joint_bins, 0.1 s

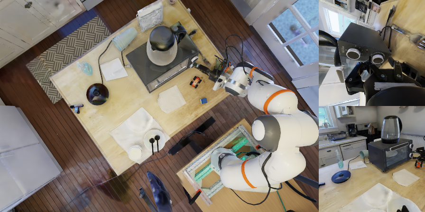R joints -44 33 6 -127 116 118 93, 587 -229 69, 91 31 -27, -17 -33 -93, 66. Camera 493 142 1126, 3 -3 -100, -62 -78 1

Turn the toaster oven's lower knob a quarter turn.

128 127 128 127 128 128 128 192
